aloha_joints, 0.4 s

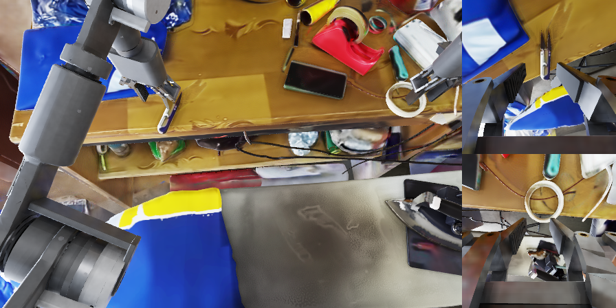R joints -25 74 62 -54 33 110 5, 638 -337 79, 2 -1 -100, 12 -99 1, 40. L joints -147 -104 114 -54 -13 108 -7, 659 229 77, 6 -2 -100, -38 -93 -1, 50. Camera 311 96 685, 34 -3 -94, -5 -100 1
[-2.572, -1.820, 1.983, -0.945, -0.220, 1.877, -0.124, 0.66, -0.438, 1.299, 1.091, -0.935, 0.576, 1.925, 0.089, 0.53]

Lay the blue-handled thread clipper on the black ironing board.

[-2.579, -1.783, 2.062, -0.954, -0.312, 1.861, -0.168, 0.68, -0.352, 1.370, 1.131, -0.695, 0.492, 1.781, 0.121, 0.55]
